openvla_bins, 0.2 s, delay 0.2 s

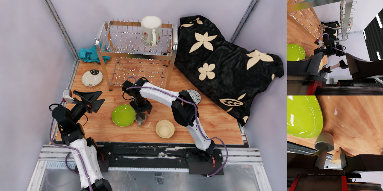R 7 113 964, 4 53 85, 81 -52 29, 44. L -211 6 780, 51 -74 43, 10 -44 -89, 88. Camera 942, -2 -51 -86

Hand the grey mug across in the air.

128 128 128 128 128 128 127 128 128 128 128 128 128 255
